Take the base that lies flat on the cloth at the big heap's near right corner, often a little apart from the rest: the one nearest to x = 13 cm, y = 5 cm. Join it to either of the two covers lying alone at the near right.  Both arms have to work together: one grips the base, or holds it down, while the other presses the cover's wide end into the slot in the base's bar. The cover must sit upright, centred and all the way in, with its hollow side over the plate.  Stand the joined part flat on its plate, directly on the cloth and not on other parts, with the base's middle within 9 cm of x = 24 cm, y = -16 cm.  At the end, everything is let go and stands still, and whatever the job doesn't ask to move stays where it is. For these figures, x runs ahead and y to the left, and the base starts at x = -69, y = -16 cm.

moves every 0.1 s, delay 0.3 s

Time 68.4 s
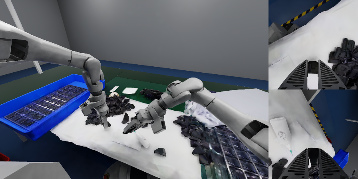C530 R487626352434575504435445447034e589578297 L452638370504600500440502580033e420497319 E500530

R467493522515486500490 L502502499502520498490
R466492521515486500490 L502502498501520498490
R466493518514487499490 L502502498501519499490
R478491513509493500490e502477518 L503501499500511499490
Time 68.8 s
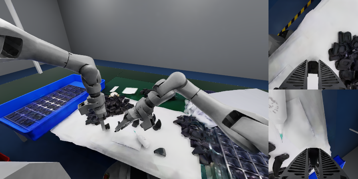C530 R476628357435576504445458428034e581576304 L451639369505600500461502592033e419495318 E500530

R481493513509492501490e506476517 L503501499500512499490
R485497520512491500490 L500502500501515499490
R487495515509493500490 L502501498501512499490
R490500507509491500490 L502502498500511499490
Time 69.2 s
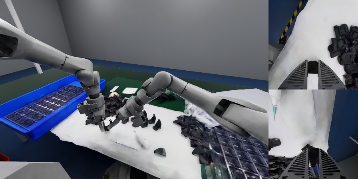C530 R465628361436576505458470414034e578569311 L451640368506600499481502598033e419494317 E500530

R493506504511488500490 L501503498500512499490
R495503503508491500490e507491504 L501502500501509499490
R497501504506494500490e506492503 L501501500501505499490
R498501505507494500490 L501502499
